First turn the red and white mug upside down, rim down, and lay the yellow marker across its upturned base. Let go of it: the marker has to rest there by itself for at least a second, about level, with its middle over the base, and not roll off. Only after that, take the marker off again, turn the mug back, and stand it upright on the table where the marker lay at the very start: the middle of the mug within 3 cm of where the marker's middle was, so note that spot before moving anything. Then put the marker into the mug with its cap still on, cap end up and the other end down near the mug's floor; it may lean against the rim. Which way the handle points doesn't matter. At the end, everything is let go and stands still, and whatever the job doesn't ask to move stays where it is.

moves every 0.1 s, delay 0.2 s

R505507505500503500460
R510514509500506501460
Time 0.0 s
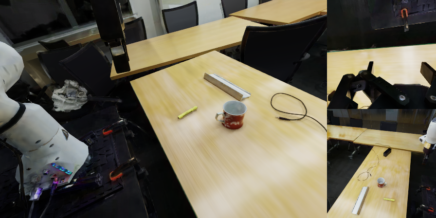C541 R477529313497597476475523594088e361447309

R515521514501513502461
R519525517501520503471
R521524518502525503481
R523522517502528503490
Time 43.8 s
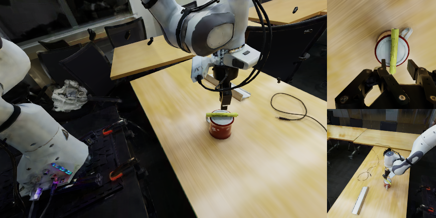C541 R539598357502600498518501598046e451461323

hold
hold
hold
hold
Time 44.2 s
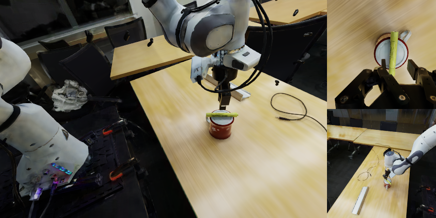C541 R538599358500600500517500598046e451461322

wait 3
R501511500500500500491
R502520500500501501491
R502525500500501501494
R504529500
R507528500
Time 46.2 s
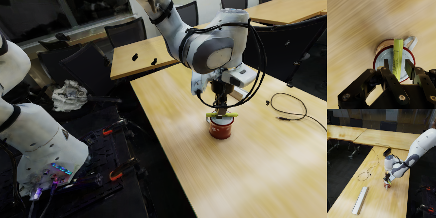C541 R536611358496600501518499598037e457467323

R510508500498500497500
R508507501
R506506502
R503503501
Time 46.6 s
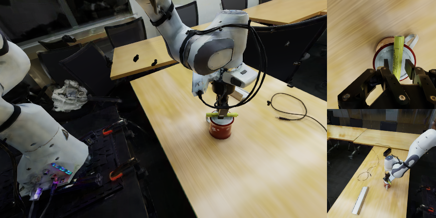C541 R537611357498600500517500599037e458468323

hold
hold
R500498499
R499498499
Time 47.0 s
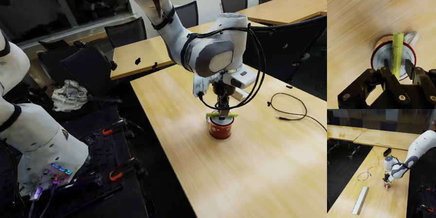C541 R539613358500600500518500598037e459469324

R499498499
R498499499
R498499499
R498499499
R498499499
R498499499
R498499499500500500464
R498499499500500500464
R498499499500500500467
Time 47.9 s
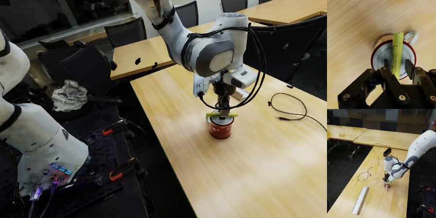C541 R539613358500600500518500598035e459469324

R498499499500500500477
R498499499500500500485
R498499499500500500485
R498499499500500500485
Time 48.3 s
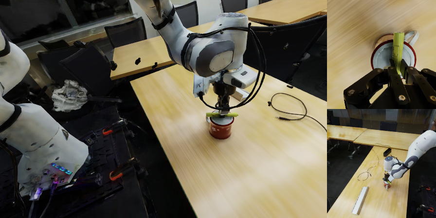C541 R539613358500600500518500598016e459469324

R498499499
R499499500
hold
hold
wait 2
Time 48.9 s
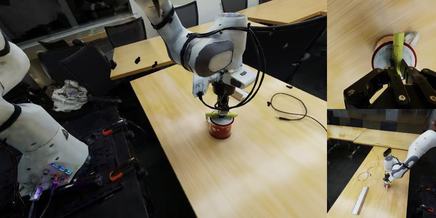C541 R539613358500600500518501598016e459469324

R501499500
hold
R501491503
R501483506
R502484521500505500490
R501487535500510501490
R499493536500511502490
R501500543500514503490
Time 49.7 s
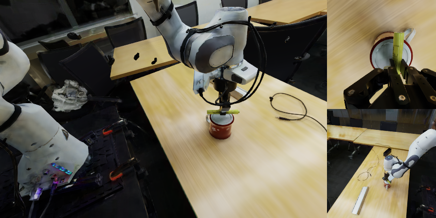C541 R540609360502600500520500598016e458467325

R504506546500517503490
R507508539500516503490
R509514542500518503490
R510518544500519503490
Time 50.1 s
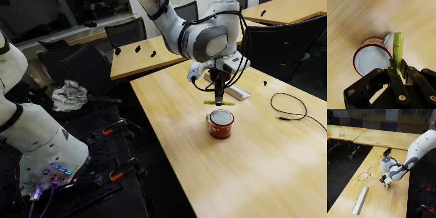C541 R539607371502600500533499594016e457467330

R510518539500517503490
R511521542500518503490
R511523544500520503490
R511522538500517503490
